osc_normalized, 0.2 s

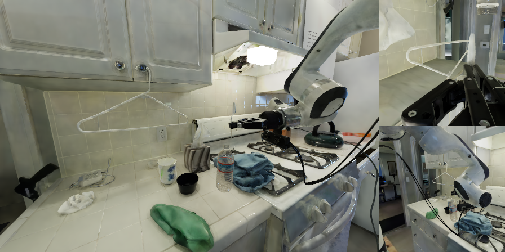R 560 -51 267, 56 82 -11, -82 57 -2, 8. Camera 253 339 350, 84 -52 -16, -53 -85 -4

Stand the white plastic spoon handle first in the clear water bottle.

[-0.002, 0.002, 0.000, 0.003, 0.002, 0.003, 1.00]
